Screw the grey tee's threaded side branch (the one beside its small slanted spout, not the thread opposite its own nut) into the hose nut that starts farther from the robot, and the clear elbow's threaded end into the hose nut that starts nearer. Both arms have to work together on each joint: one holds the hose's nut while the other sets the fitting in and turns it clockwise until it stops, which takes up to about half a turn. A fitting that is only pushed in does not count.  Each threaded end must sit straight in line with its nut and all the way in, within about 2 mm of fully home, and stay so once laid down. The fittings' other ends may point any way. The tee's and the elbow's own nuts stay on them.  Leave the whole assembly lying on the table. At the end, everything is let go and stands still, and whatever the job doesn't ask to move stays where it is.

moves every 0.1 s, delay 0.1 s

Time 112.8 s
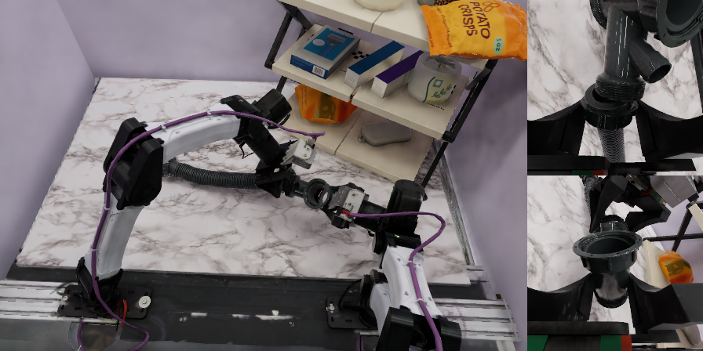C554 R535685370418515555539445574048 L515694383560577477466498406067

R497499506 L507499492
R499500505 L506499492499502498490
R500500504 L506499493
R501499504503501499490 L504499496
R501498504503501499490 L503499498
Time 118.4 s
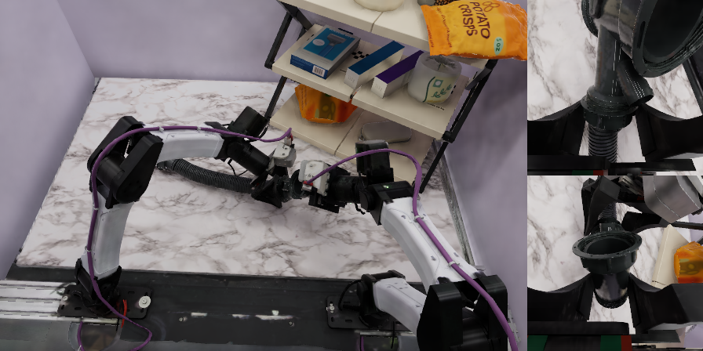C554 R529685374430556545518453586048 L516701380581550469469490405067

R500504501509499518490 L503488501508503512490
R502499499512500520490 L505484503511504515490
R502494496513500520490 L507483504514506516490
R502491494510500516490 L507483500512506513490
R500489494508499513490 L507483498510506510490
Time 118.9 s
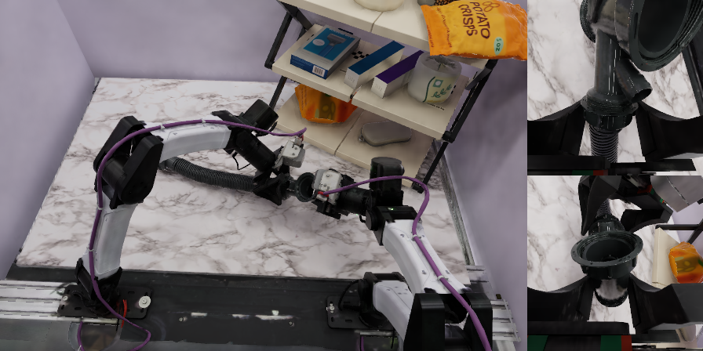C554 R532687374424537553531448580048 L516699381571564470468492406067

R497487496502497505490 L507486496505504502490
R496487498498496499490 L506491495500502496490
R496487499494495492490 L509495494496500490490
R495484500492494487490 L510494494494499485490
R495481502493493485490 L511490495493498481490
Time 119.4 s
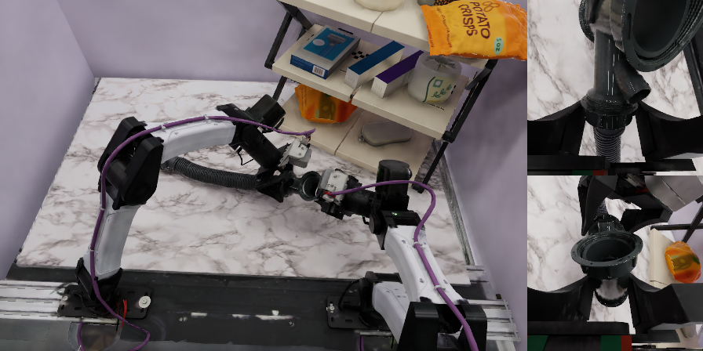C554 R533685374424536553532450580048 L518697380569566471467494406067

R494477503496493484490 L511485497494498480490
R495478503499493488490 L512483499496498482490
R495481503500494491490 L511483500497499484490
R496484503502495495490 L509484501499500489490
R495485503504495498490 L507484502501500492490
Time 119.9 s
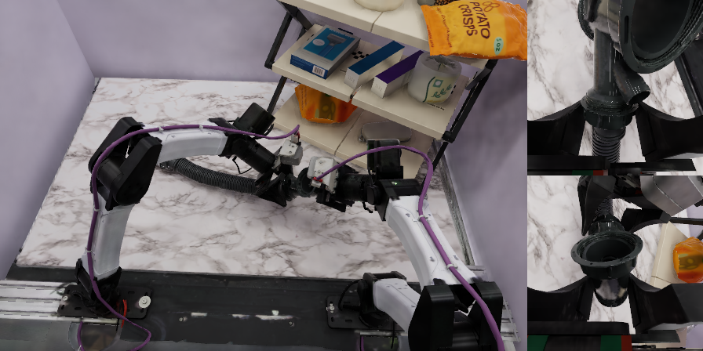C554 R533682374430556545520455587048 L519698378580551468469490405067

R494485503505495500490 L505483503502500494490
R493487503505495501490 L504484503502500494490
R493487502505495502490 L504484502502500495490
R493488502505495502490 L503485502502500495490
R493487502505495502490 L503484502502500495490
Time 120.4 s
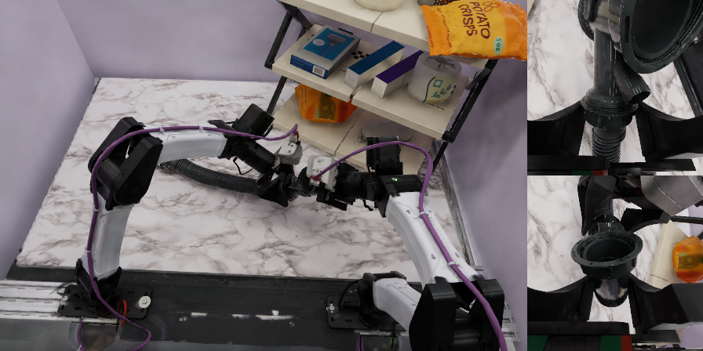C554 R533682374431557545519455587048 L520698379581549468469490405067

R493487502505495502490 L503484502502500495490
R492487502505495502490 L503484502502500496490
R492487502505495502490 L503484502502500496490
R492487503505495502490 L503484503502500496490
R492487502505495502490 L503484503502500496490
R492487502505495502490 L503484502502500496490
R492488504501498504490 L503484502502500496490
R492490505497500505490 L503484502502500496490
R491491508488505508490 L503484502502500496490
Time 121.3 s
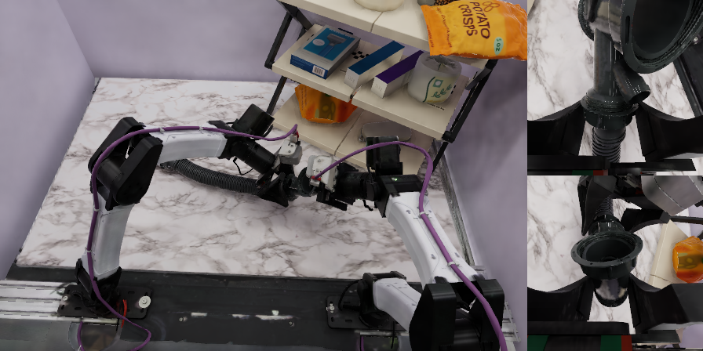C554 R533682374431558545519455587048 L520698379581549468469490405067

R491493509479511511490 L503484502502500496490
R492494508471515515490 L503484501502501496490
R493494506467519517490 L505484499502501496490
R494494504464520518490 L506484497503502496490
R495494503463522519490 L507484497503502495490
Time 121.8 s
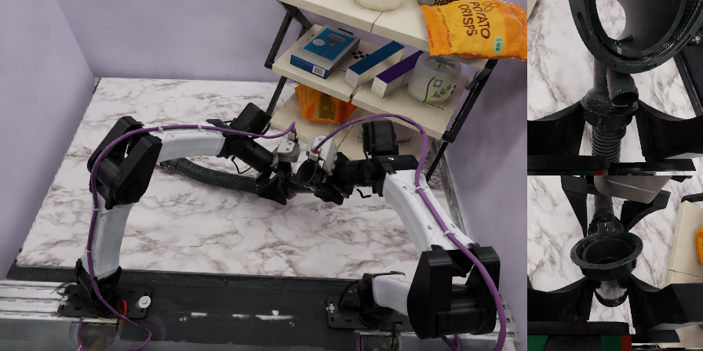C554 R533682376432562539532477592048 L519698380582549469471490405067

R495493502464521520490 L507484497503502495490
R494493501465521520490 L507484497503502495490
R494492502472517518490 L507483497503502495490
R494491501478513515490 L506484497503502496490
R495490501488507511490 L505485498503502496490
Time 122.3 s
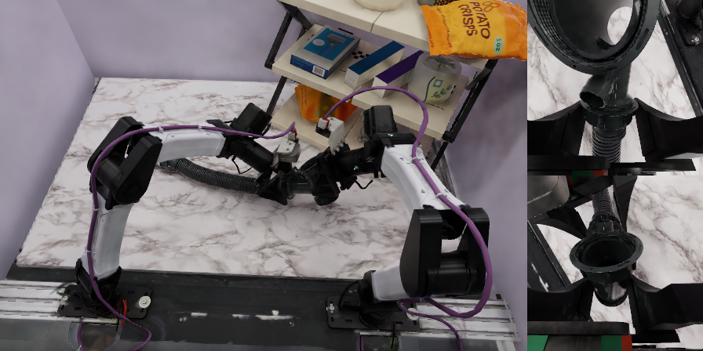C554 R533683377431566529557526578048 L520697380582548469470490405067

R495490502493504508490 L505485498503501497490
R494490503497501507490 L504486499503501497490
R494490503499500507490 L504486500503501497490
R494490504500500506490 L503486500503501497490
R494491504500500506490 L503486500503501497490
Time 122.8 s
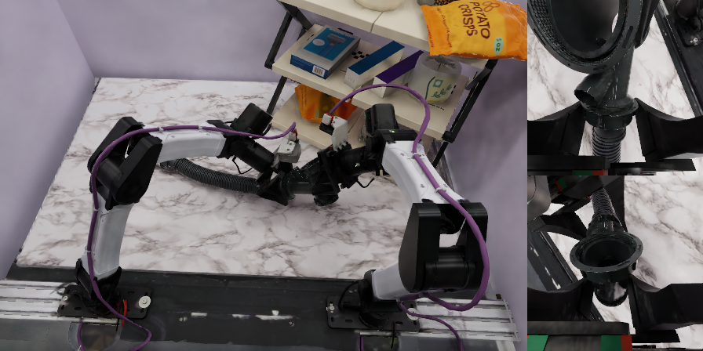C554 R533683376430566527560533573048 L520697379582548469470490405067

R494491504500500506490 L503486500503501497490
R495491504500500506490 L503486500503501497490
R495491504501499506490 L503486500503501497490
R495491504501499506490 L504486500503501497490
R494491504501499506490 L503486500503501497490
R494491504501499506490 L503486500503501497490
R494491504501499506490 L503486500503501497490
R495491504497501507490 L503486500503501497490
R495491503494503508490 L503486499503501497490
R495492502486508510490 L502486498503501497490
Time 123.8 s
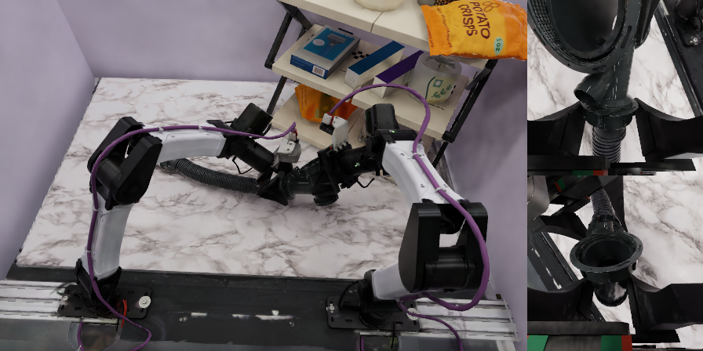C554 R533683376430566527561534572048 L520697379582548469470490405067

R495493500479512512490 L502487498503501497490
R495494499473515515490 L501488497503501497490
R495495499469517516490 L501489497503501497490
R494495498467518517490 L501489497503500497490
R494494499467519517490 L501488498503500497490
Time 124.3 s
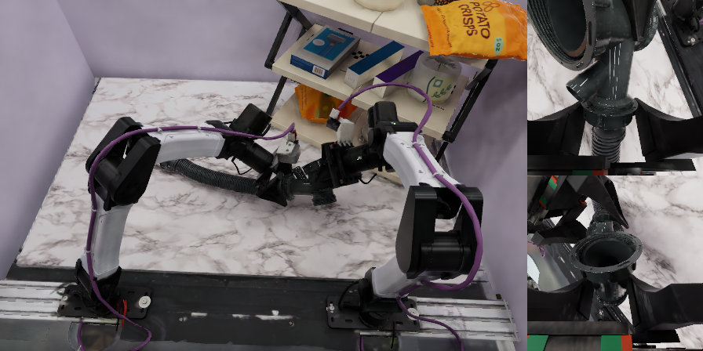C554 R533683375427565520565557550048 L519697378582548468469489405067

R494493499467520516490 L502488498503500497490
R495493500467520516490 L503487500504500497490
R495493500467520516490 L503487500504500497490
R495493500467520516490 L502487500504500497490
R495492501473516514490 L502488500504500497490
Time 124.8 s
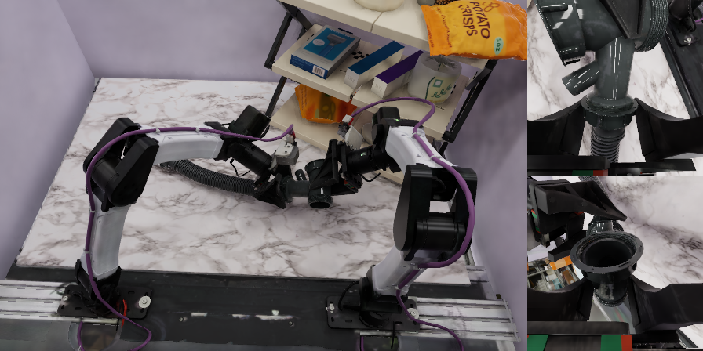C554 R532683374422561514563577513048 L519697377582547467469489406067

R495493502478513512490 L502488501504500497490
R496494502486509509490 L503489502504500497490
R497495503491506507490 L504490502504500497490
R497495504495504506490 L504490502504500497490
R497495504496503505490 L503490502504500497490
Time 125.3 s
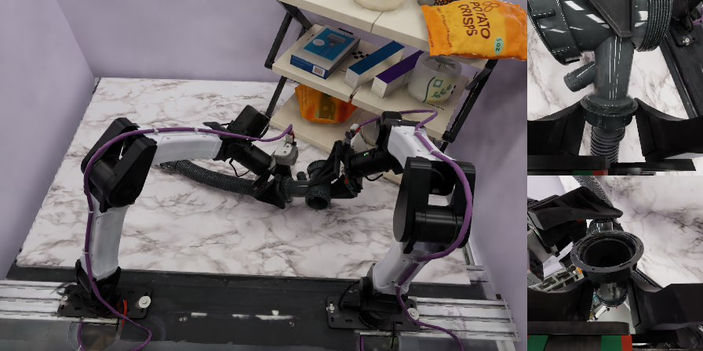C554 R532683373419558511556581485048 L518696376582547467468489406067

R497496504497503505490 L503491503504500497490
R497496504497503505490 L504491503504500497490
R497496504498502505490 L504491503504500497490
R497496504498502505490 L504491503504500497490
R497496504498502505490 L504491503504500497490
R497496504498502505490 L504491503504500497490
R497496504498502505490 L504491503504500497490
R497496504498502505490 L504491503504500497490
R497496504498502505490 L504491503504500497490
R497496504495504506490 L504491503504500497490
R498496505492505507490 L504491503504500497490
R498497505485509509490 L504491503504500497490
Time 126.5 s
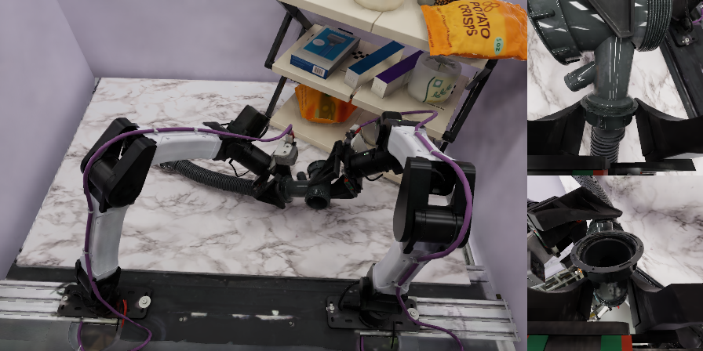C554 R532683373419558511556581484048 L518696376582547467468489406067

R497497505479513511490 L504491503504500498490
R497496504474516513490 L504491503504500497490
R497496504471518514490 L504491503504500497490
R497496503469519515490 L504490502504500497490
R496496503468519516490 L504491502504500497490
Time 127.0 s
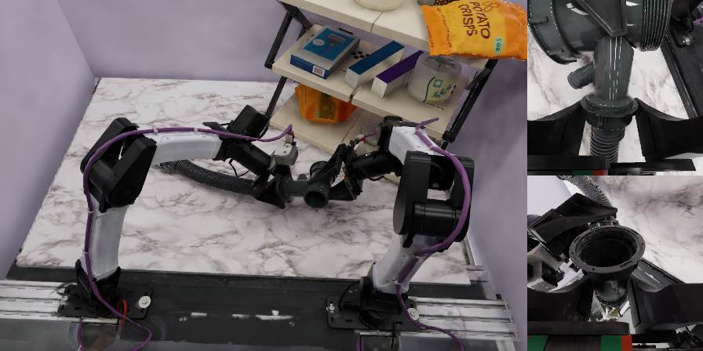C554 R532683373417554509546579459048 L518696376582547467469489406067

R496496503473516515490 L504491502504500497490
R496496503478514513490 L504490502504500497490
R497496503484510511490 L504490502504500497490
R497495503489507509490 L504490502504500497490
R498495504493506507490 L504490502504500497490
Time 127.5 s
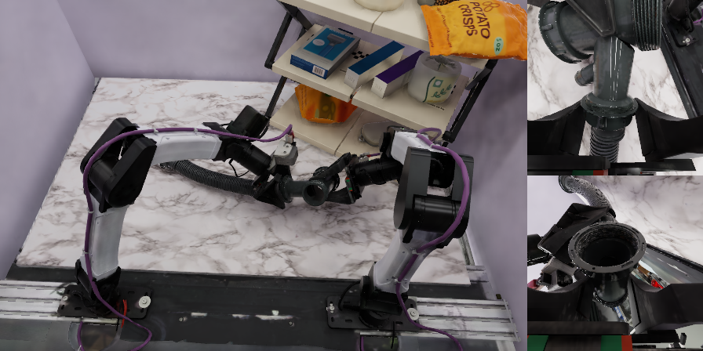C554 R532683373414549510533570436048 L518696376582547468469489406067

R497495504493505507490 L504490502504500497490
R497495504493505507490 L504490502504500497490
R497495504493505507490 L504490503505500497490
R498495504493505507490 L504490503505500497490
R498495504493505507490 L505490503505501497490
R498495504493505507490 L505490503505500497490
R498495504493505507490 L505490503505500497490
R498495504493505507490 L505490503505500497490
R498495504493505507490 L504490503505500497490
R497495504493505507490 L505490503505500497490
R498495504490507508490 L504490503505500497490
R498495504488508508490 L505490503505501497490
R499495504481513511490 L505490503505501497490
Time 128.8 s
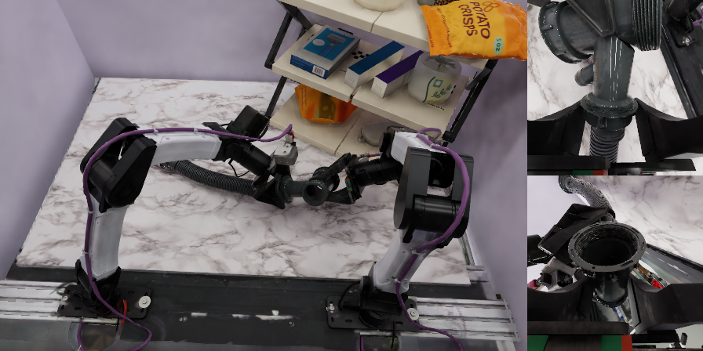C554 R531683373414549510533569436048 L518696376582547467469488406067

R498495504474516513490 L505489503505501497490
R498494504468520515490 L505489503505501496490
R498491504463523517490 L507488505507501495490
R498488504462523518490 L509487507509502494490
R498485503463521519490 L509487507510502493490
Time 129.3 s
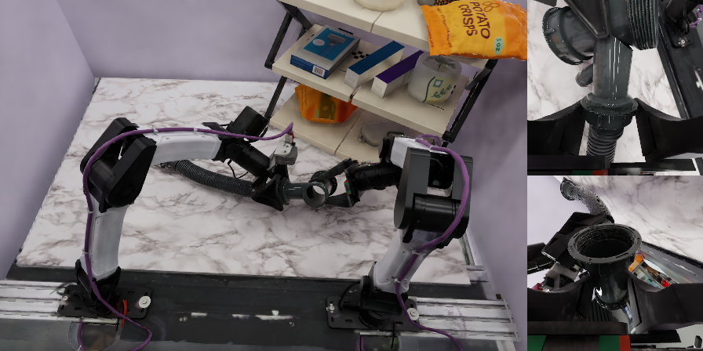C554 R532686373414549512526564427049 L517697375581548466472482406067

R497482503468518518490 L510487508511503493490
R496480502470515517490 L510486507512503492490
R496479501472514517490 L511487507512503492490
R496479501473513517490 L511487507512504492490
R496479500474513516490 L511487506512504492490
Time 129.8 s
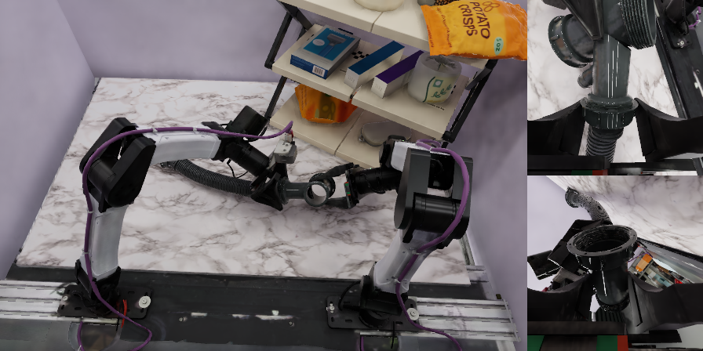C554 R532687374413548514520559421050 L516697375581548467473481406067

R497479500475512516490 L511488506512504493490
R497480500476512516490 L511488506512504493490
R497480500477511515490 L511488506512504493490
R497480500477511515490 L511488506512504493490
R497480500478511515490 L511488506512504493490
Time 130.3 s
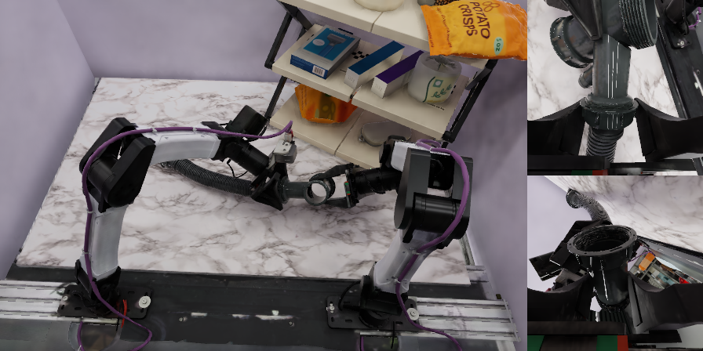C554 R532687374413548514518556420050 L516697375581548467473481406067

R497480500478511515490 L511488506512504493490
R497481500478511515490 L511488506512504493490
R497481500479511515490 L511488506512504493490
R497481500479510515490 L511488506512504493490
R497481500479510515490 L511488506512504493490
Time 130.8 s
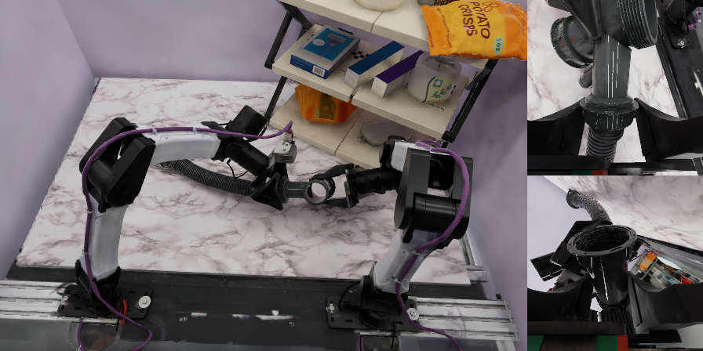C554 R532687374413548514518555419050 L516697375581548467473481406067

R497481500480510515490 L511488506512504493490
R497481500480510515490 L511488506512504493490
R497481500480510515490 L511489506512504493490
R499489500490505507490 L506493503506502496490
R500496500501500500490 L500497500500500500490
R500496500500500500524 L500497500
R500496501500500501524 L500497500
R501495501499501501524 L501497500
R500494497496501502500 L496501510501497501490
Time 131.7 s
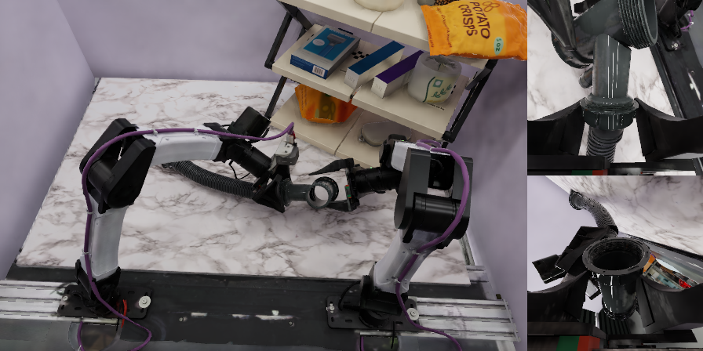C554 R532687375414548515518558420072 L518695372581546463469481407067

R500494497496501502500 L493504516501495502490
R500494497496501502500 L493504515501495502490
R500494497496501502500 L494504513501496502490
R504491495496500502500 L494504512501496502490
R508490494496500502500 L495504511501496503490
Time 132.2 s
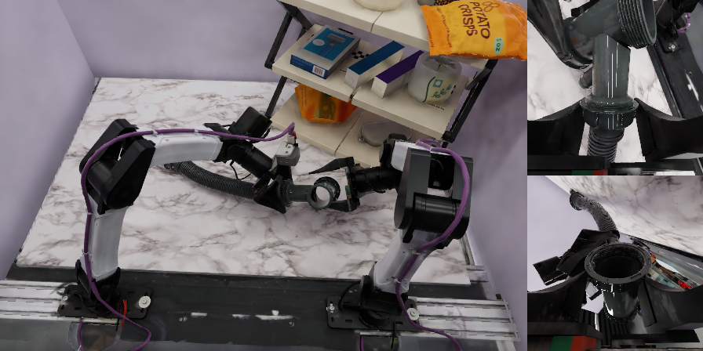C554 R532687375414548516518558421074 L518694372581545463468481407067

R515484492496500502500 L496505509502496503490
R521480490496500502500 L497505508502497503490
R525471489496500502500 L497509507506496504490
R526464487496499502500 L497513505509496505490
R522462485496498502500 L497520505518494506490
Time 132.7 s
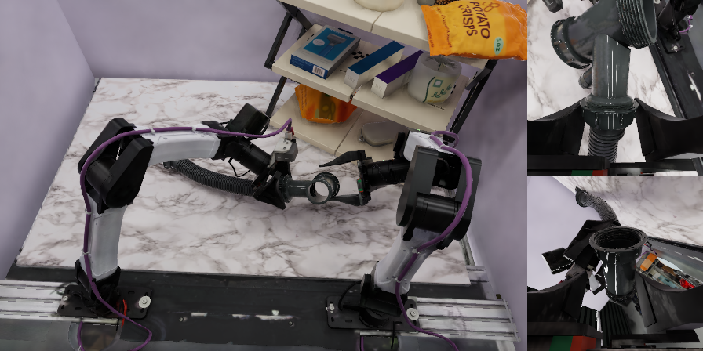C554 R539679376414548518516559421074 L518693374582545465470483406067

R516463483494497502500 L496527504526493507490
R508473482492497502500 L496534505535492508490
R504480483492497502500 L499535510541491508490
R502491485492497502500 L501535515542491506490
R501497487493498501500 L501533521540490505490
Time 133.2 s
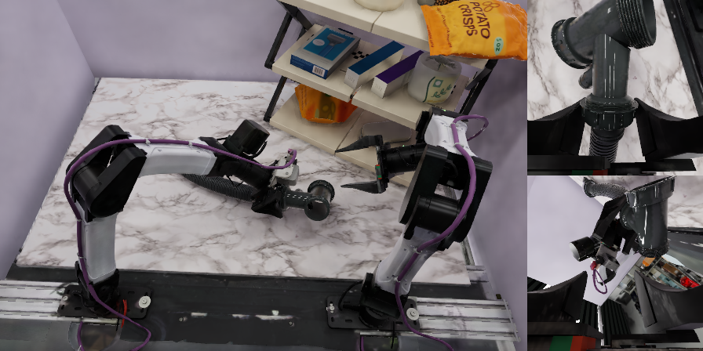C554 R544666375413547518516560422074 L516702372580558484475507404067

R501501489494498501500 L501527522533491503490
R502503491494499500500 L501520523527492501490
R502503492494499500500 L500515519518493501490
R502503492495499500500 L497516513512494502490
R501503493495499500500 L495517509508495503490
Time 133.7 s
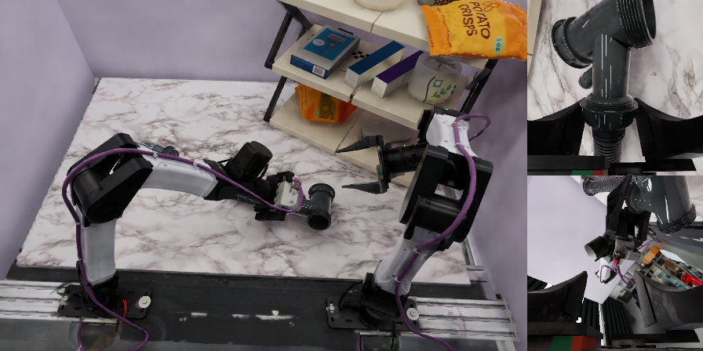C554 R544665374413546517516559421074 L518707375580561504479534408067

R501503495496499500500 L494520505505496504490
R500502497 L493521503504497505490
R500501499 L493521502503497505490
R500501500 L492521501503497505490
L492521501503497505490
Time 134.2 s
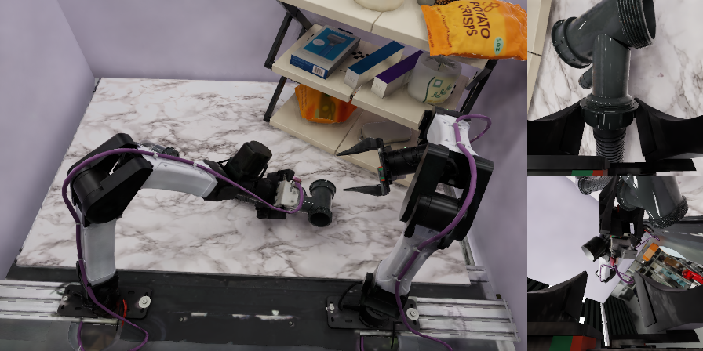C554 R545666372413547514517555418074 L518706377581559508481538410067

L493521501502497505490
L494517501501497505490
L495514502501498504490
L495510502500498503490
L496506501
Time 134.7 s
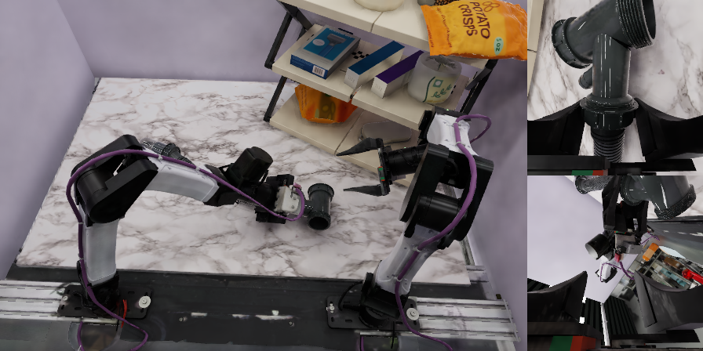C554 R545666372413547514517555418074 L518710377579561510481540410067

L497504500
L497504499
L497504499
L497503499
L497503499
L497504499
L497503499
L497503499
L497503499
L497503499
L497501498499500501520
L497499497499500501520
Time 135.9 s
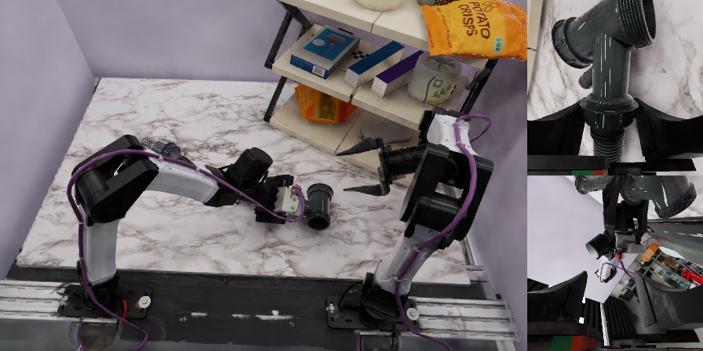C554 R545666372413547514517556419074 L517711377579561511481541411067

L497499497499500501519
L496503492497501503500
L495499489497502503500
L494494487497502503500
L490483483497502503500
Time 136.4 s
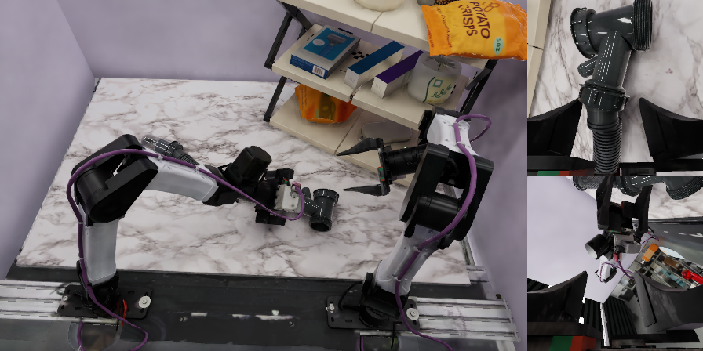C554 R545666372413547514517556419074 L518709379579559514483543411085

L487472480497502503500
L485456478497502501500
L486443478498502499500
L488439481499503497500
L490441483499503496500
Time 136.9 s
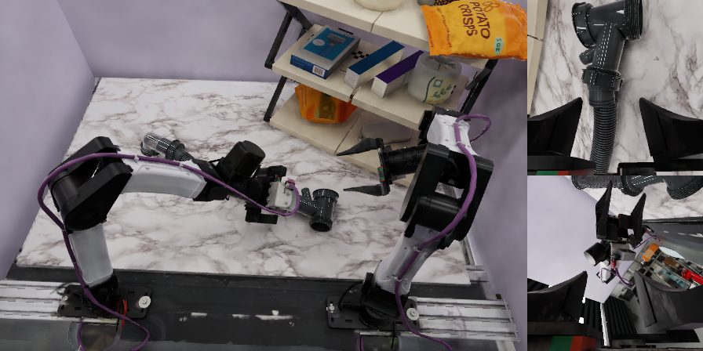C554 R545666372413547514517556419074 L510702376575564514483540410085

L494453486499503497500
L498460489499503497500
L504466493500503495500
L509466496501503493500
L513465499502503492500
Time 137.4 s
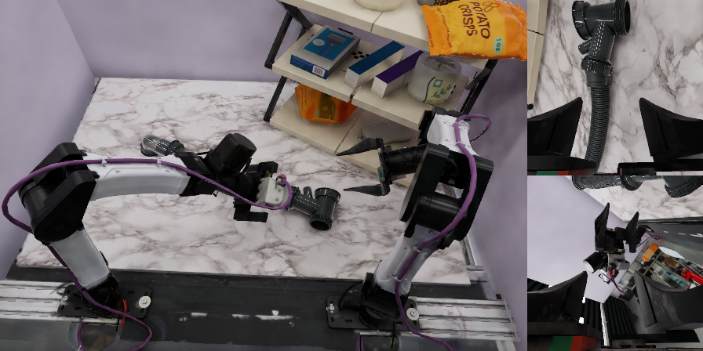C554 R545666372413547514517556419074 L505695372573568512481537409085

L514465500503503491500
L515464500503503491500
L516464501503503490500
L515466500503503491500
L511476498502503493500
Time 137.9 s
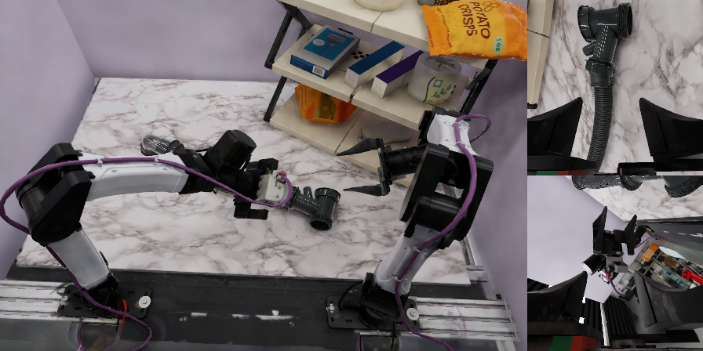C554 R545666372413547514517556419074 L505691372574566513482538409085

L506490496500503496500
L503502495
L502505497
L501505498
L501506499
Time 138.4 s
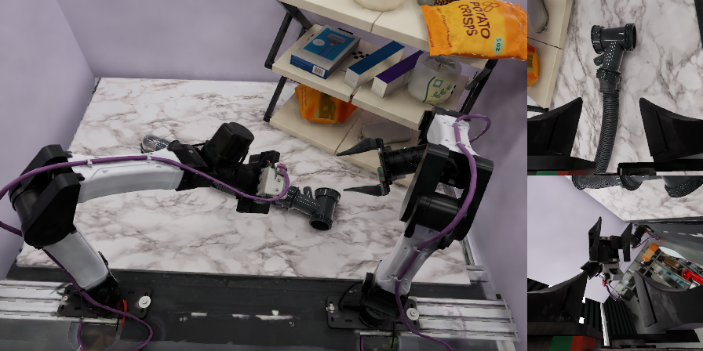C554 R545666372413547514517555419074 L507685372578561512482540410085

L500506500
L500505501
L500505501
L500506500
L499506500
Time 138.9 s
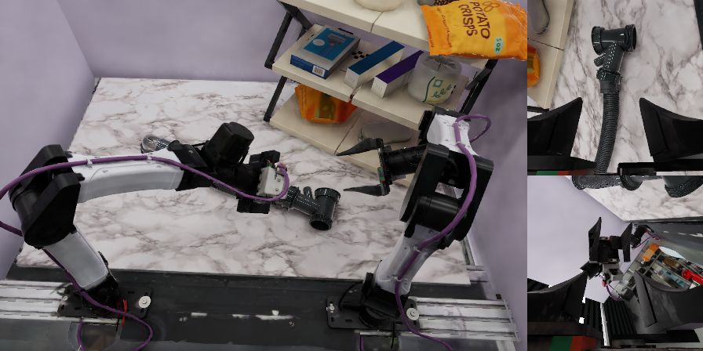C554 R545666372413547514517555419074 L508685372578561512482541410085

L499506500
L498505500
L498504499
L498503499
L498503499
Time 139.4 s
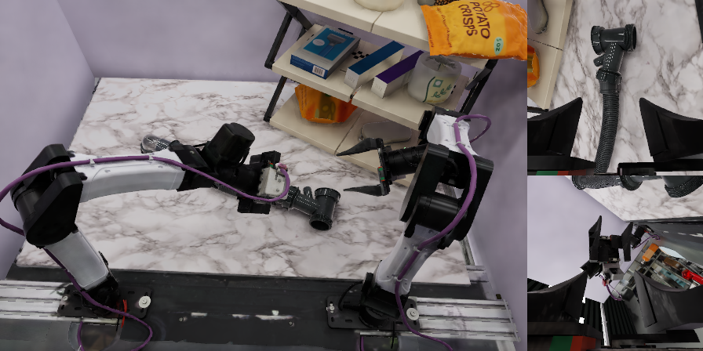C554 R545666372413547514517555419074 L508686372578561512482540410085

hold
hold
hold
hold
hold
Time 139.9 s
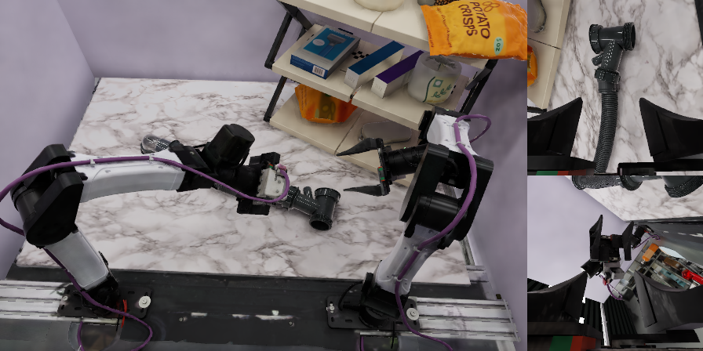C554 R545666372413547514517555419074 L508686372578562511481540410085

hold
hold
hold
hold
hold
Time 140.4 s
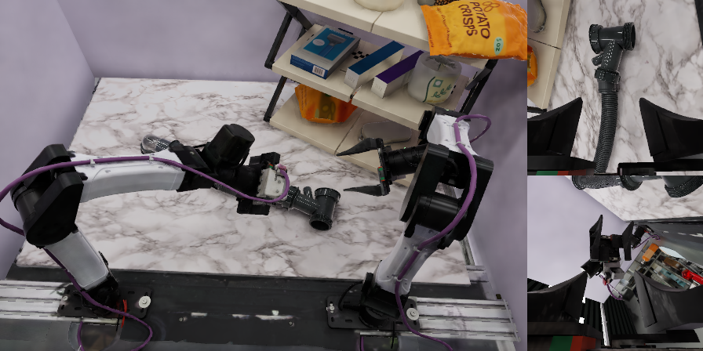C554 R545666372413547514517555419074 L508686372578562511482540410085

hold
hold
hold
hold
hold
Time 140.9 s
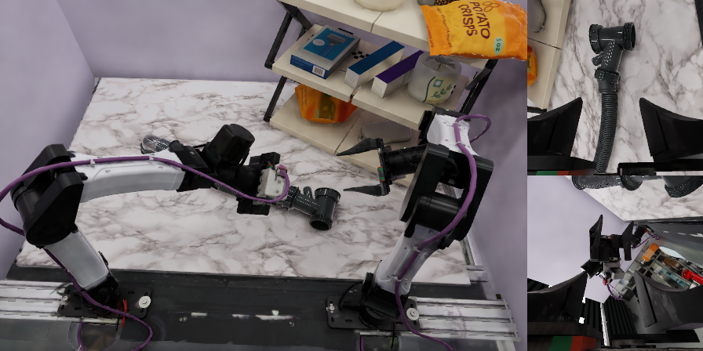C554 R545666372413547514517555419074 L508686372578562511482540410085

done
